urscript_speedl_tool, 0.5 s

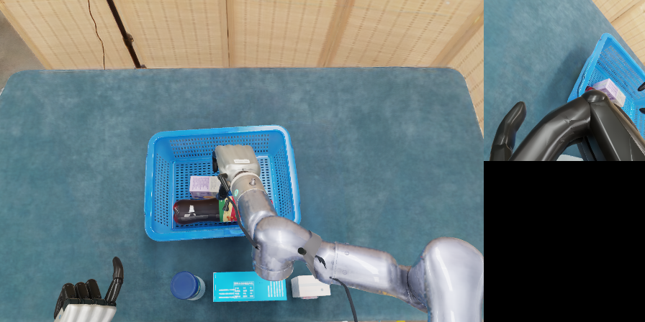R -53 708 247, -67 71 -19, -16 11 98, 57, tips -36 85 120, -50 133 130, -45 78 79, -57 79 65, -69 78 49. L -262 649 44, 4 65 76, 70 -56 44, 86, tips 19 76 133, 32 149 137, 36 77 86, 48 79 70, 62 79 57. Camera 842, 0 92 39, 100 0 0

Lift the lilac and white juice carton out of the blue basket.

speedl(in_tool([0.044, 0.050, 0.034, 0.06, -0.28, 0.11]), a=5) # right
rq_move(121) # right
set_thumb([0.000, 0.000, 0.000]) # right
set_index([0.000, 0.000, 0.000]) # right
set_middle([0.000, 0.000, 0.000]) # right
set_ring([0.000, 0.000, 0.000]) # right
set_little([0.000, 0.000, 0.000]) # right
speedl(in_tool([0.000, 0.000, 0.000, 0.00, 0.00, 0.00]), a=5) # left
rq_move(25) # left
set_thumb([0.000, 0.000, 0.000]) # left
set_index([0.000, 0.000, 0.000]) # left
set_middle([0.000, 0.000, 0.000]) # left
set_ring([0.000, 0.000, 0.000]) # left
set_little([0.000, 0.000, 0.000]) # left
